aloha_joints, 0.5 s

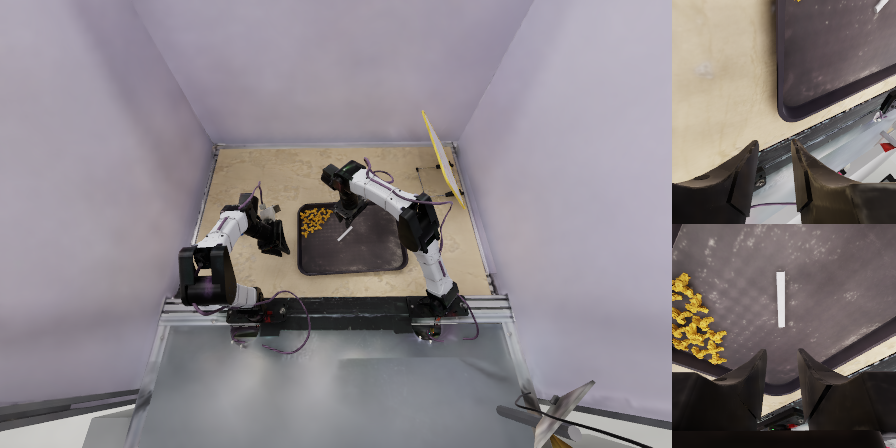R joints 43 128 116 -81 8 88, 296 -5 99, 3 -13 -99, -70 -71 7, 30. L joints 1 82 48 -53 30 -3, 193 218 84, 2 -51 -86, 5 -86 51, 32. Camera -153 43 962, 45 -1 -89, -3 -100 0
[0.011, 1.432, 0.830, -0.929, 0.530, -0.060, 0.36, 0.757, 2.233, 2.027, -1.409, 0.133, 1.533, 0.33]

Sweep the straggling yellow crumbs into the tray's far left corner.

[0.024, 1.405, 0.848, -0.997, 0.548, -0.016, 0.36, 0.757, 2.187, 2.021, -1.441, 0.132, 1.541, 0.34]
